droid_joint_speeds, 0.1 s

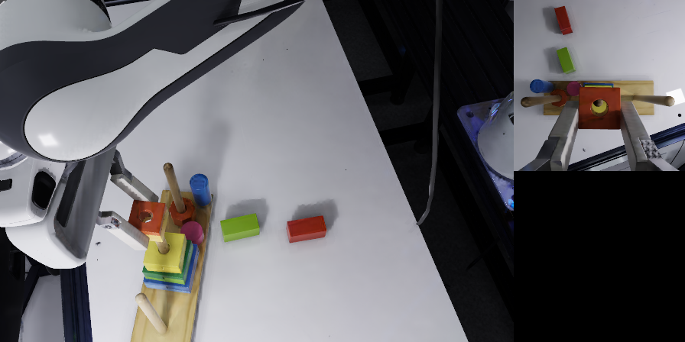R joints -8 42 18 -64 -1 86 -108, 648 79 214, -36 13 -92, 34 94 0, 40. Camera 575 371 815, -12 -47 -87, -97 24 0

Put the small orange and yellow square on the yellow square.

[-0.01, 0.00, 0.00, -0.02, 0.00, 0.01, 0.00, 1.00]
